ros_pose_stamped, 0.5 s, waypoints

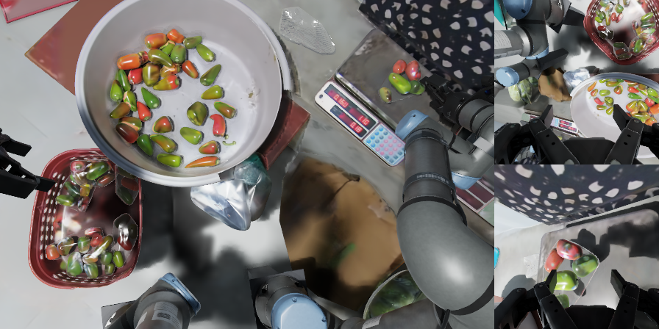R 522 -710 394, 66 0 -75, -63 -55 -55, 80. L 383 218 695, -16 -41 -90, 77 52 -37, 88. Camera 240 -53 1290, 16 -12 -98, -16 -98 9
right_pose: {position: {x: 0.5225, y: -0.7104, z: 0.3940}, orientation: {x: -0.825, y: 0.443, z: -0.308, w: 0.168}}
right_gripper: {position: 0.0803}
left_pose: {position: {x: 0.3830, y: 0.2183, z: 0.6946}, orientation: {x: 0.437, y: 0.871, z: -0.225, w: 0.022}}
left_gripper: {position: 0.0876}

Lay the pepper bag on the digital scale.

right_pose: {position: {x: 0.5120, y: -0.7101, z: 0.4063}, orientation: {x: -0.823, y: 0.443, z: -0.312, w: 0.173}}
right_gripper: {position: 0.0875}
left_pose: {position: {x: 0.3830, y: 0.2186, z: 0.6944}, orientation: {x: 0.437, y: 0.871, z: -0.225, w: 0.021}}
